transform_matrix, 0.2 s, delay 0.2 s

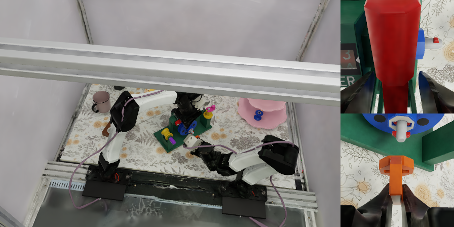R 190 -95 82, 82 47 -31, 55 -55 62, 9. L 265 -17 118, 20 -25 -95, -76 -65 2, 44. Camera -585 -59 1262, 62 8 -78, 13 -99 0
right matrix: -0.123 0.553 0.824 0.190 0.687 -0.552 0.472 -0.095 0.716 0.624 -0.313 0.082; gripper: 0.009
left matrix: 0.622 -0.757 0.198 0.265 -0.714 -0.653 -0.254 -0.017 0.321 0.017 -0.947 0.118; gripper: 0.044

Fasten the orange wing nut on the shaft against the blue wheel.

right matrix: -0.122 0.521 0.845 0.197 0.657 -0.596 0.462 -0.094 0.744 0.612 -0.270 0.079; gripper: 0.000
left gripper: 0.045
